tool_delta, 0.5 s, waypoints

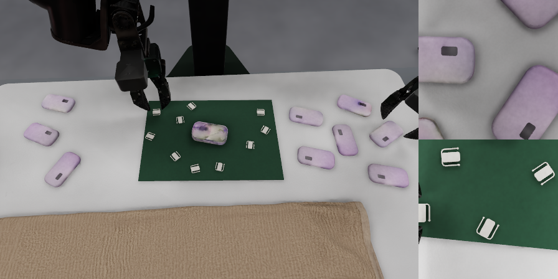R -143 528 377, 2 99 -13, -99 1 -11, 29. L 465 539 322, 0 100 0, -56 0 83, 60. Camera 559, 0 88 47, 100 1 0

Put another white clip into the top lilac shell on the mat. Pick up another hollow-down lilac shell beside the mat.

R501501514499500500501 L501499510500500501501
